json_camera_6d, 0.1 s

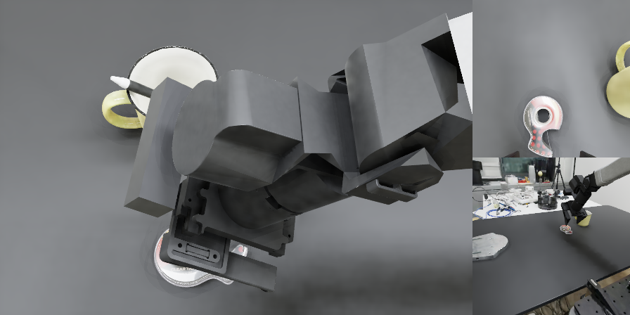R -2 70 513, -54 30 79, 14 -89 44, 73. Camera 557, 0 -45 -89
{"arm": {"position": [-0.002, 0.070, 0.513], "rotation": [-0.830, -0.347, -0.436, 0.140, -0.887, 0.439], "gripper": 0.073}}

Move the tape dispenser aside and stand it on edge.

{"arm": {"position": [-0.028, 0.082, 0.525], "rotation": [-0.813, -0.358, -0.459, 0.139, -0.885, 0.445], "gripper": 0.073}}
